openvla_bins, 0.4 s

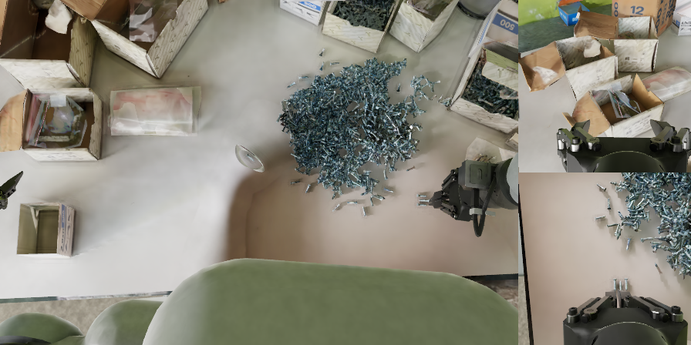R 334 58 1000, -20 20 96, 8 -97 22, 7. L -453 -16 902, 33 -57 75, 90 43 -7, 89. Camera 1021, 0 -22 -98

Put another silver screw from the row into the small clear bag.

124 130 133 128 128 127 31 128 128 128 128 128 128 255
